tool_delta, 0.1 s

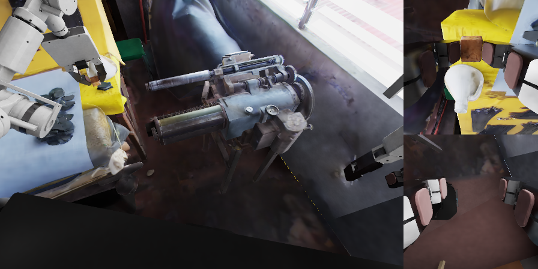R 503 553 215, 0 100 0, 98 0 -22, 101. L -519 621 739, -12 95 28, -92 0 -39, 39. Base. Head 10 56. Camera 722, 0 83 56, 100 0 0

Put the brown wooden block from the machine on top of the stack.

R500500500500500500500 L500500500500500500499 B510503500 E500500
